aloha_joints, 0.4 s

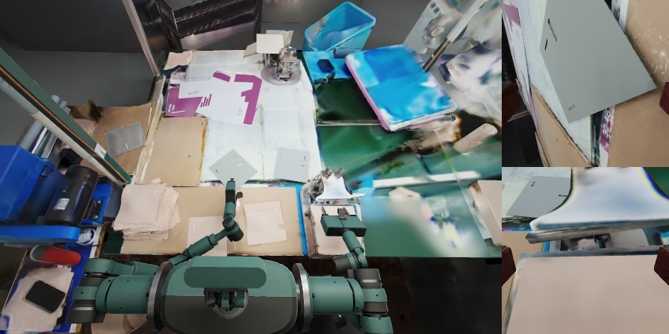R joints 89 -82 64 148 -16 -96 -159, 322 -420 203, 79 0 -61, -1 -100 -2, 86. L joints -86 -117 152 -81 62 75 28, 480 39 56, 80 0 -60, -60 -1 -80, 86. Camera 18 -36 1186, 46 -2 -89, 1 -100 2
[-1.503, -2.041, 2.646, -1.407, 1.090, 1.314, 0.493, 1.00, 1.559, -1.431, 1.118, 2.590, -0.283, -1.680, -2.769, 1.00]

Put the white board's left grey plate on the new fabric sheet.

[-1.489, -2.067, 2.559, -1.360, 1.139, 1.217, 0.501, 1.00, 1.559, -1.431, 1.118, 2.590, -0.283, -1.680, -2.769, 1.00]
